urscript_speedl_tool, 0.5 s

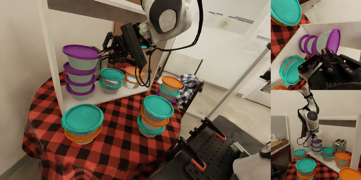R -101 181 461, -80 60 6, -59 -80 8, 10. Camera 494, 13 56 82, 97 -24 0

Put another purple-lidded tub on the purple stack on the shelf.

speedl(in_tool([-0.038, 0.008, 0.051, 0.00, -0.04, 0.00]), a=5)
rq_move(255)
